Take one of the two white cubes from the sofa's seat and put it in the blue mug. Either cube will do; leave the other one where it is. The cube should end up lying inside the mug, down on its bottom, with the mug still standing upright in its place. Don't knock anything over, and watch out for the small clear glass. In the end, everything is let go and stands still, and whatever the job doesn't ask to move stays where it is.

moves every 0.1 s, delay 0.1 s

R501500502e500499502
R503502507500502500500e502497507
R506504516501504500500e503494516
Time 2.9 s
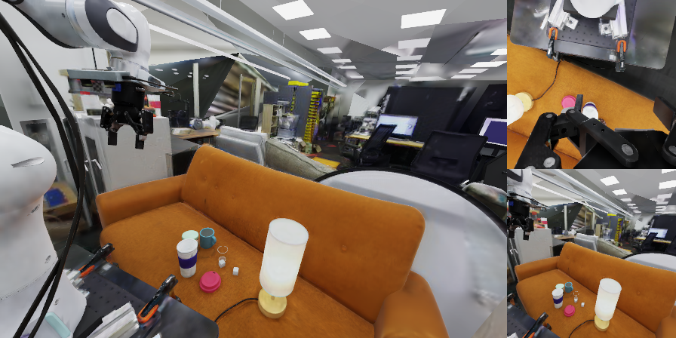C520 R415537375494596474403501524087e397446278

R511507527501507499500e506490528
R517510538501511499500e509486540
R523514549501514499500e513484554
R530519558501517499500e518483566
R536526566501519499500e523485577
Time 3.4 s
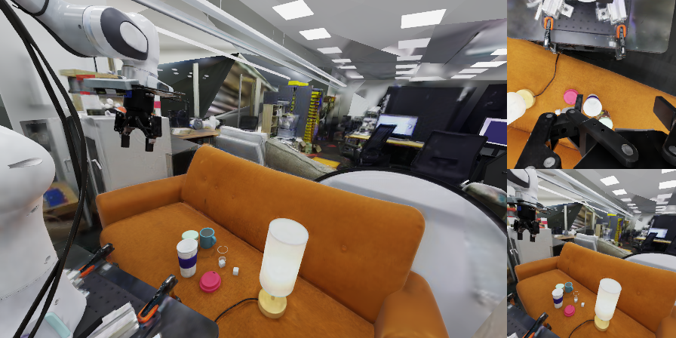C520 R420541386493598479406501534087e400443288

R542534571501521498500e528489586
R548543574500522498500e533495593
R554553576500524497500e538503599
R560564576500525497500e543512602
R565574573500527497500e547523603
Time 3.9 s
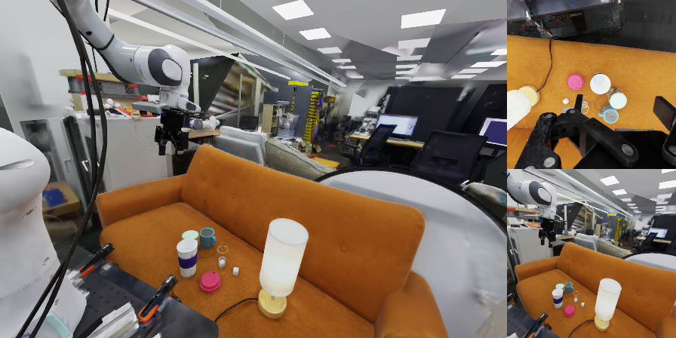C520 R435557410490598486419500559087e410442315

R569584569500528496500e550533602
R572593562500528496500e553544598
R572602555500528496500e555555592
R570609547500528496500e556565585
R551580534500520497500e541551560
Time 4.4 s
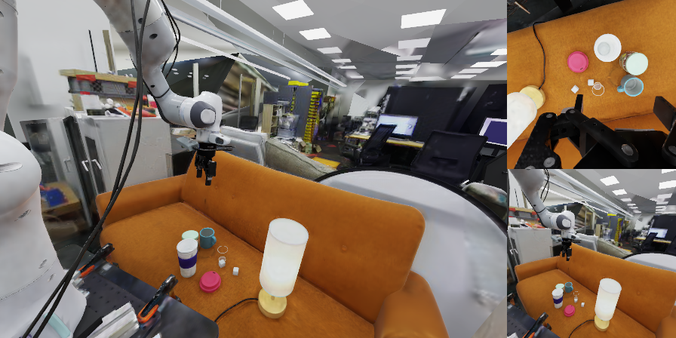C520 R460590429490599492444501583087e426453345

R550583527500520496500e539557554
R551587521501521495500e539563548
R555598514501523494500e541572545
R556610505501524495500e543582542
R553615497501524495500e542588537
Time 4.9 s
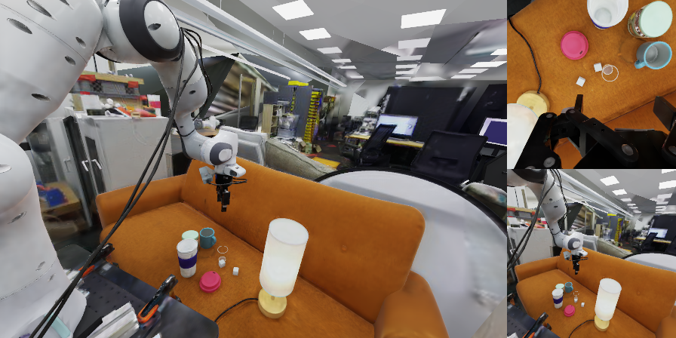C520 R477623433493600495468502595087e440475363

R548613491502522495500e539589529
R541606488502520495500e533586521
R534595485502518495500e527580514
R528583485502516496500e522573508
R523571486502514496500e517563504
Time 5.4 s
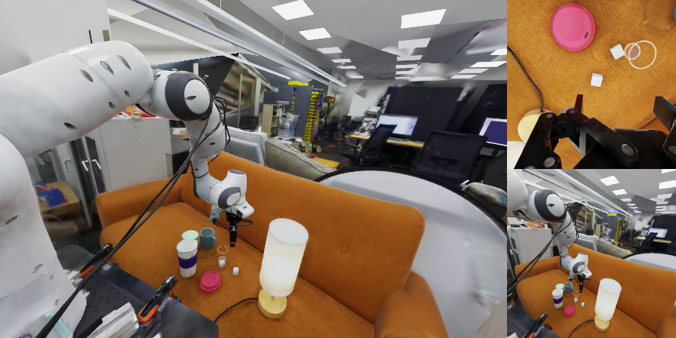C520 R489661424497600498493502600087e452501371

R519558488502512497500e513553501
R515544492501509497500e509542500
R512530497501506498500e506530499
R510516502501504498500e503519499
R508507505501503498500
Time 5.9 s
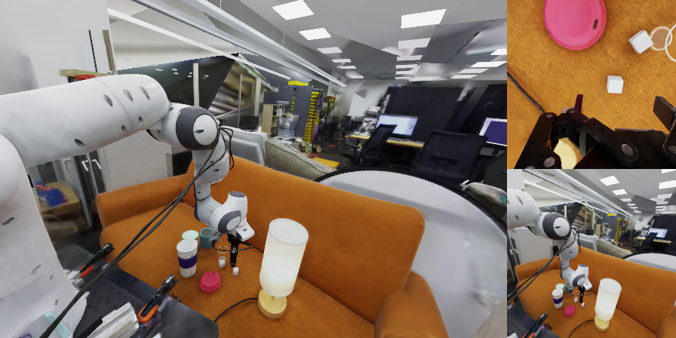C520 R493677418499600499503501600087e456516372

R507502506
R506501505
R505502503
R505502502
R504502501
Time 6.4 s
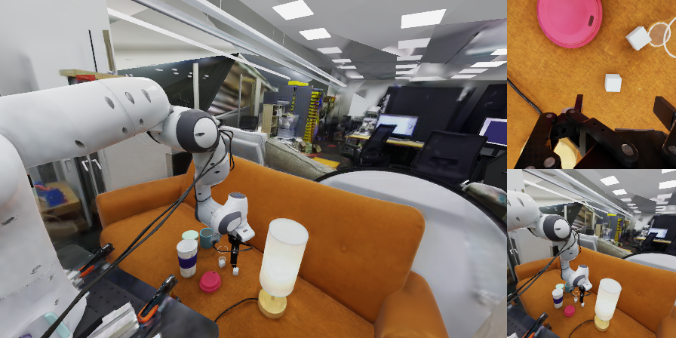C520 R494677420500600500505500600087e456517372

R503502501
R502502501
hold
hold
hold
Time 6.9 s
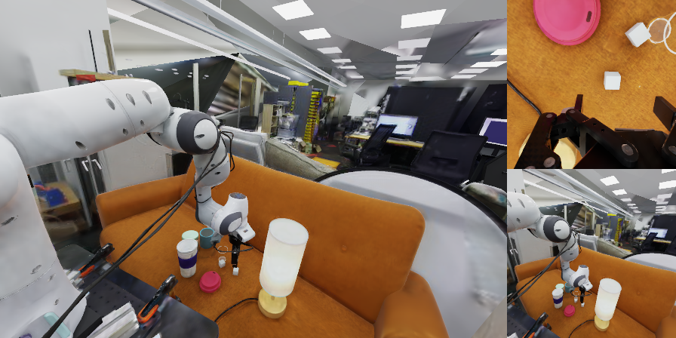C520 R494678420501600500505500600087e456518372

hold
hold
R500512502500500501487
R501525504500501501487
R501537505500502501477
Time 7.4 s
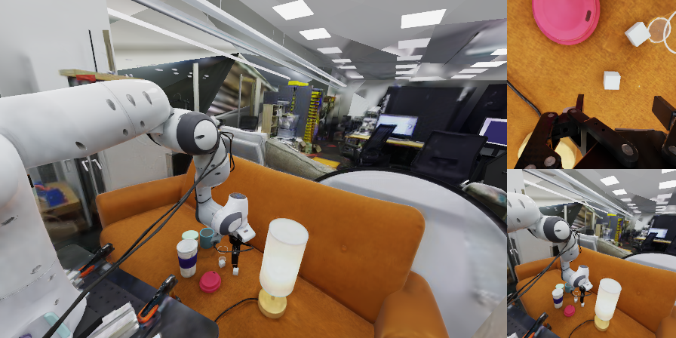C520 R495679420501600500505500600076e456521372

R501546504499503501486
R500544504500503501486
R500540504500502500494
R500529504
R500519504
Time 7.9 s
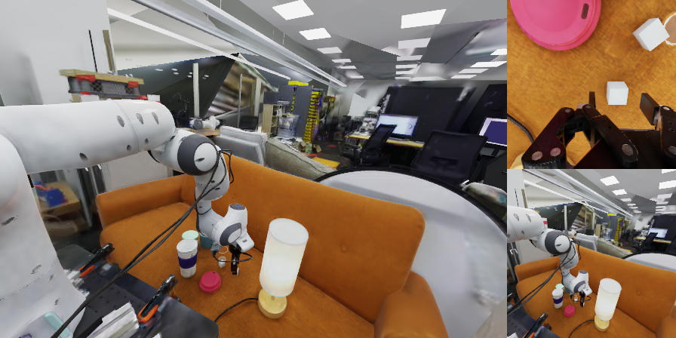C520 R494693420501600500507500600060e455533371

R501510504
R502504503
R502501502
hold
R500500500499501501460
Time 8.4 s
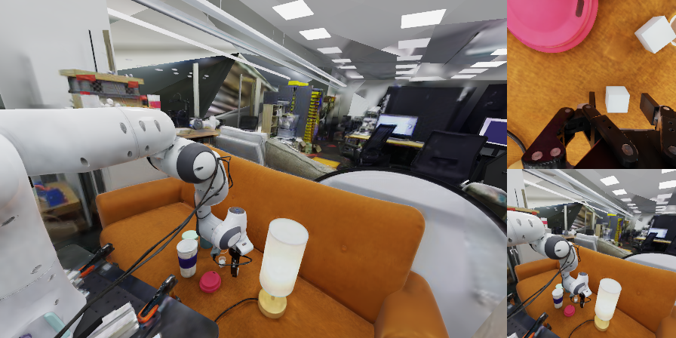C520 R495696421501600501507499600060e455537371

R499500500499501501460
R499501500499501501460
R499501500500500501461
R499501500500500500471
R499500500500500500479
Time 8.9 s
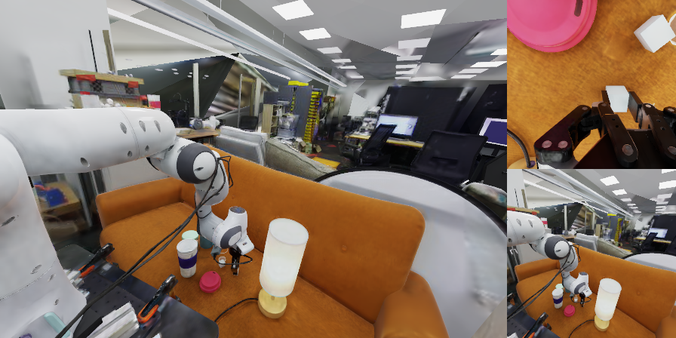C520 R495696421501600500508500600025e455537371

R499500500500500500485
R500500500500500500485
R500500499500500500485
hold
hold
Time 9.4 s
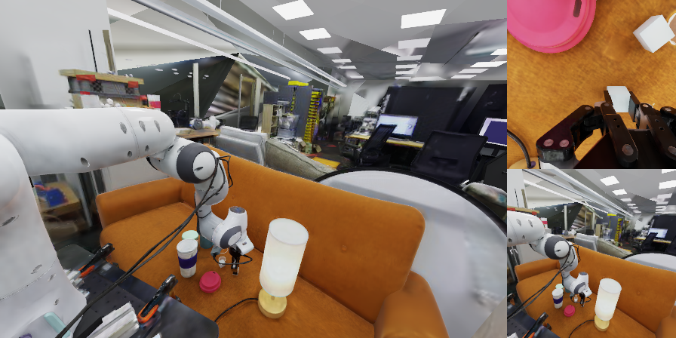C520 R495696421501600500508500600025e454535372

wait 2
R499487500
R499474501
R494453505
R488434509
R477423516500497501490
R467420520499496501490
R459432520499496501490
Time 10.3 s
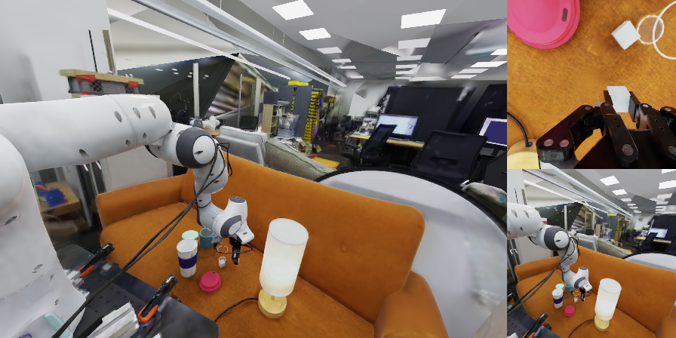C520 R493680429502600502505498600025e452525374

R456445518498496502490
R456457516498496502490
R459467516498496502490
R461473519498496501490
R461477521498496501490
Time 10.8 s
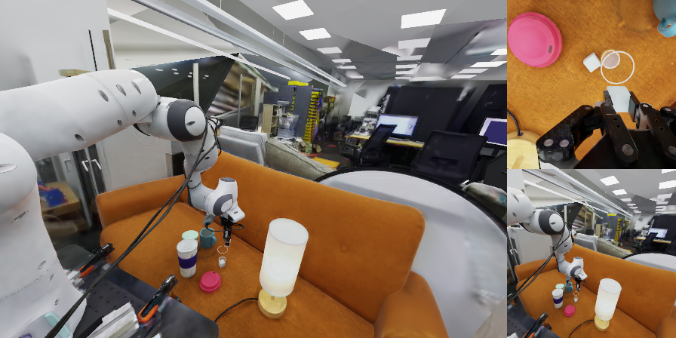C520 R479667440501600501498499600025e444512379

R461481524499496501490
R462484527499496501490
R464486530499495500490
R465490532499495500490
R465493534499495500490
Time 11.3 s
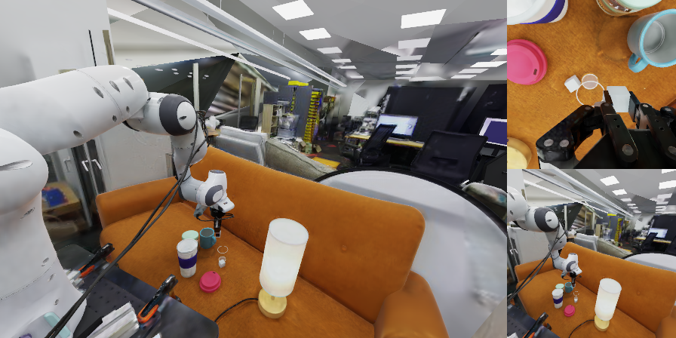C520 R465663450500600500490500600025e436510382

R468497533500496500490
R478500525
R483504522500498500490
R487506518
R489507518500498500490
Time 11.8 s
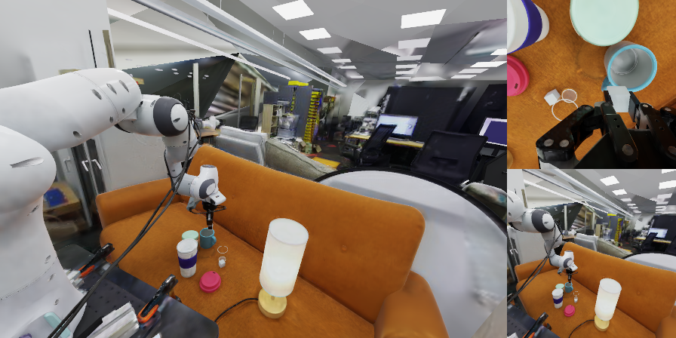C520 R454663459500600500485500599025e429513384

R490506517
R491505515
R494503511
R496503509500499500490
R497504508
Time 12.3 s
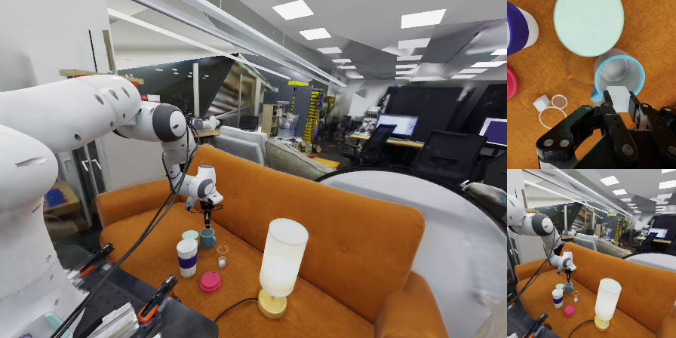C520 R450665464500600500483500599025e428517385

R497505508
R497505508
R497505508500499499490
R498503507
R499502505
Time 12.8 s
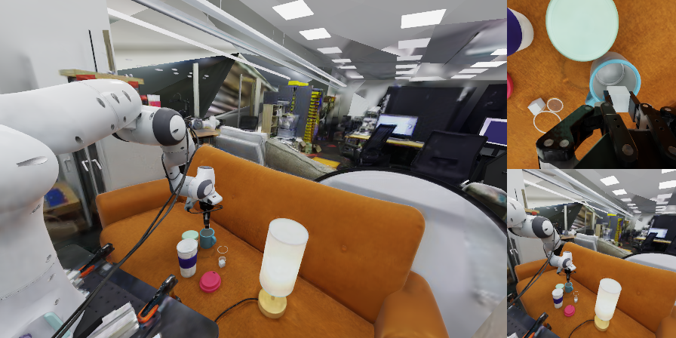C520 R449667465500600500482500598025e427519385

R501500504
R502499503
R503498503
R503498502
R502499502
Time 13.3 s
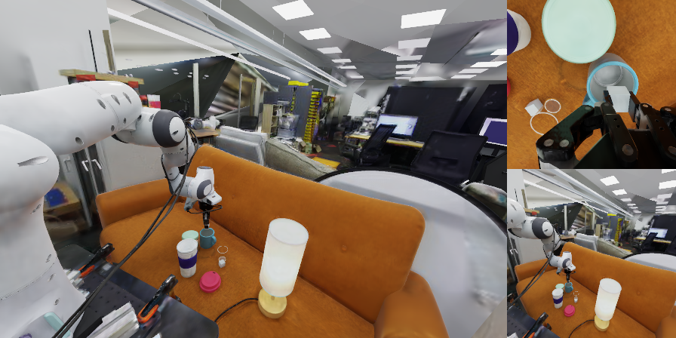C520 R448667466500600500481500598025e427520385

hold
hold
hold
hold
hold
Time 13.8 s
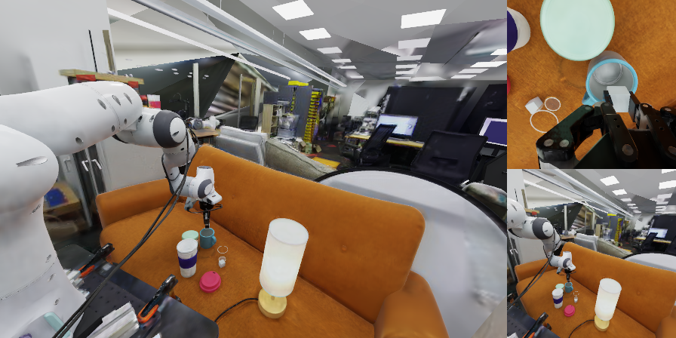C520 R449667466501600500482500598025e427521385

R498511500
R497521500
R498531500
R499536501
R500537502
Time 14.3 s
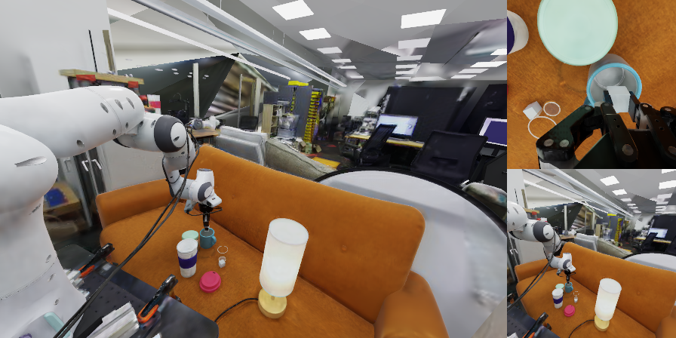C520 R448673465500600499482501598025e427526385

R501535504
R501532505
R501529505
R501522505
R501516504
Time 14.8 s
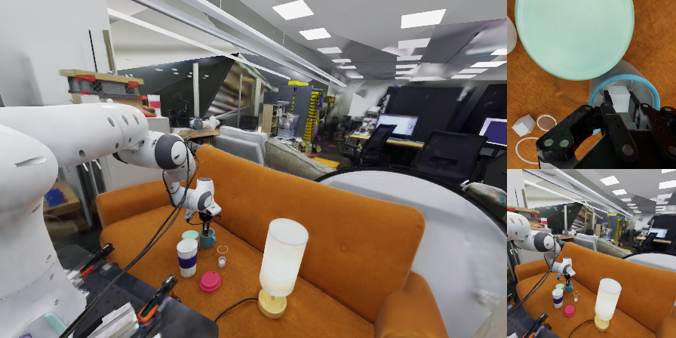C520 R448684465500600499482501598025e427537384

R501509504
R501504504
R500501504
R500500503
R500500502500500500514
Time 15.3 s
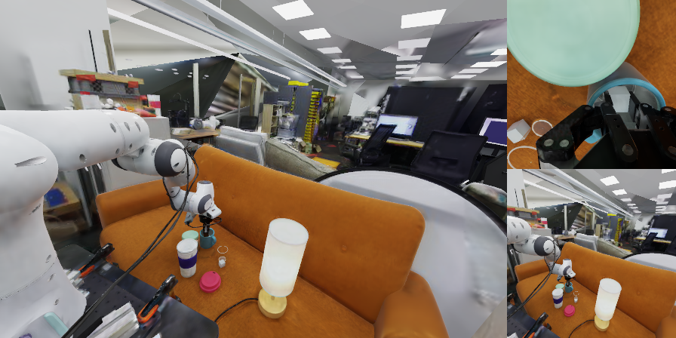C520 R448687465500600500482500598025e427541383

R500500502500500500508
R499501501500499500508
hold
hold
hold
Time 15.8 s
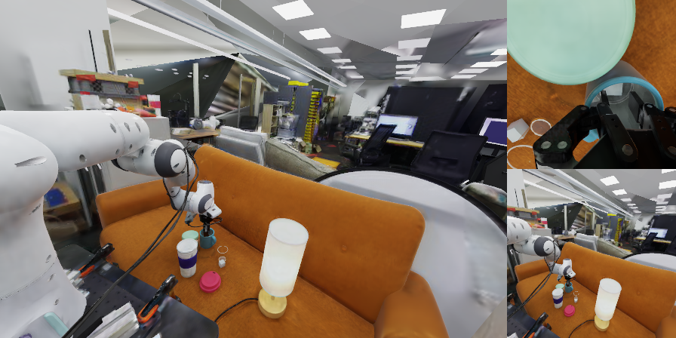C520 R448687466500600500482500598032e427540383

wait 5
R499492498
R499484497
R499466497
R499449496
R499429495
R499415492
R499430488499500500540
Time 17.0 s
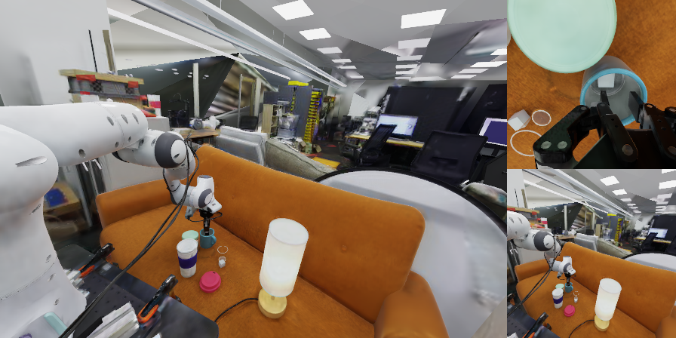C520 R449675469500600501482499598032e427531384

R498435484498500500540
R497441480498500500540
R497456479498500500540
R497469480498500500535
R498480482498500500526
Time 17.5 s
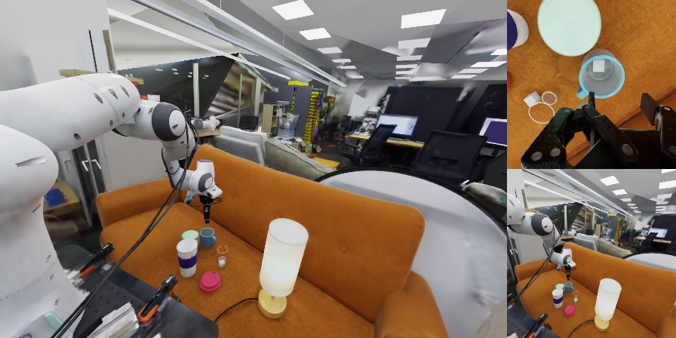C520 R448657469500600501481499598069e427514385

R499487483498500500518
R500490486499500500509
R500490488
R501490489
R501494489
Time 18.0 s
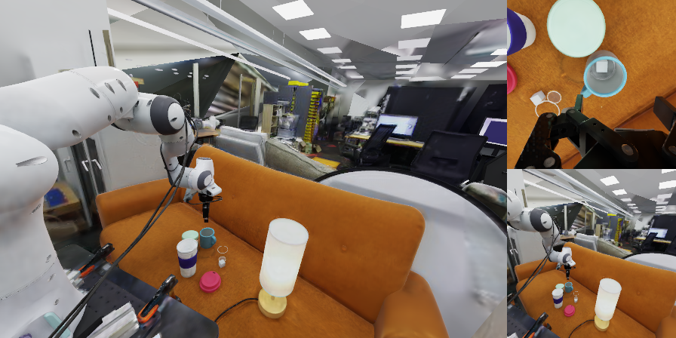C520 R448654468500600501481499598087e427510385

R501499489
R500503491
R500505495
R500505499
R501503502
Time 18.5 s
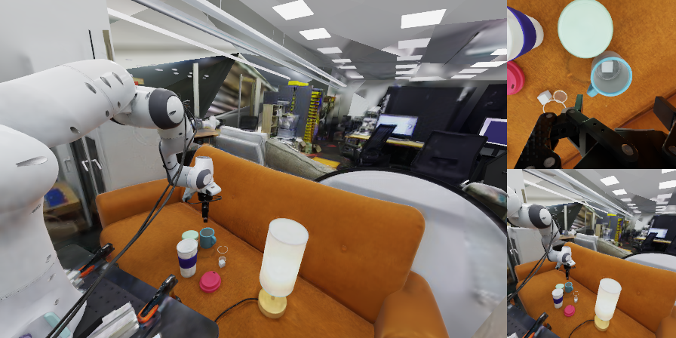C520 R448654464500600500481500598087e427507384

R501501504
R501501504
R501501504
R501501504
R501501504
R501501504
R500502503
R500503502
R500503501
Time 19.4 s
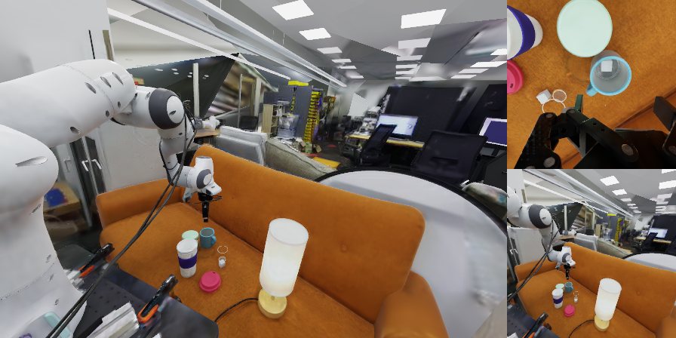C520 R448653465501600501481500598087e427507384

R500503500
R499503500
hold
hold
hold
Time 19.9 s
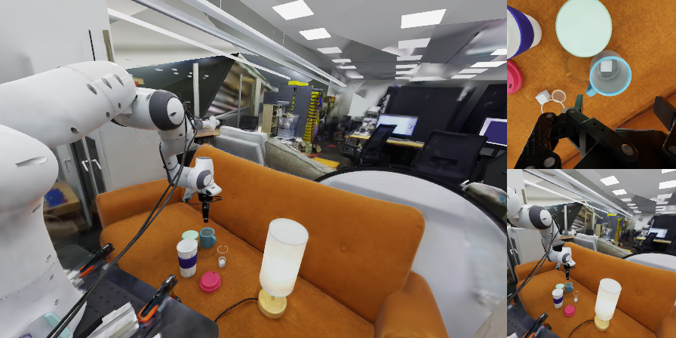C520 R448654465501600501481500598087e427508384

hold
hold
hold
hold
hold
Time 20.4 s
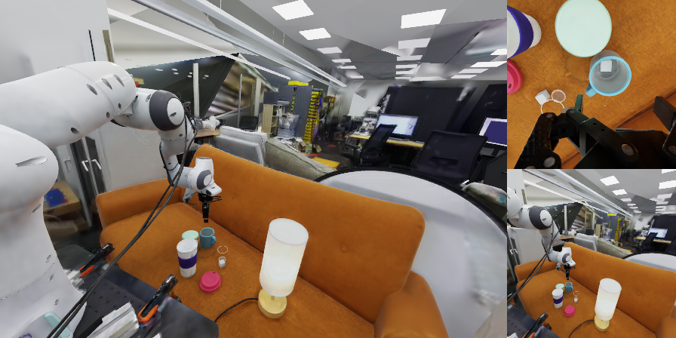C520 R448654465501600500481500598087e427508384

hold
hold
hold
hold
hold
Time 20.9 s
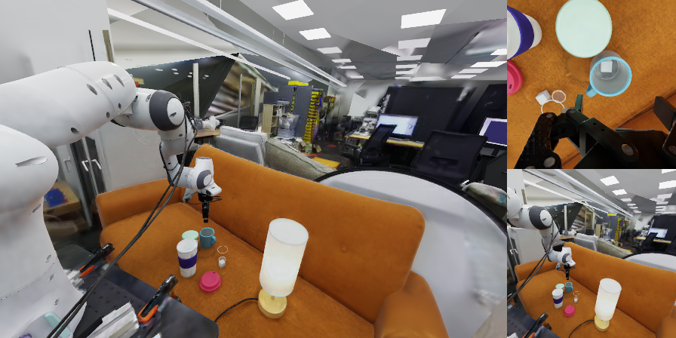C520 R448654465500600500481500598087e427508384

hold
hold
hold
hold
hold
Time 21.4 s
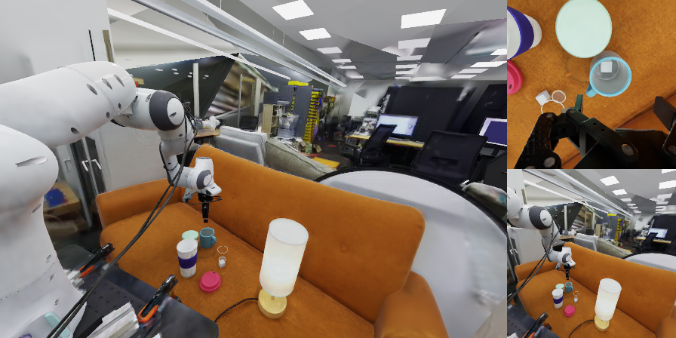C520 R448654465500600500481500598087e427508384

done
